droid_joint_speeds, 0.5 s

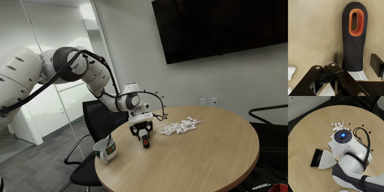R joints 2 51 3 -90 -3 140 -33, 686 59 23, -2 1 -100, -61 79 2, 58. Camera -2 -503 514, 79 56 -26, 51 -83 -24

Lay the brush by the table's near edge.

[0.00, 0.01, 0.00, 0.01, 0.00, 0.00, 0.00, 0.39]
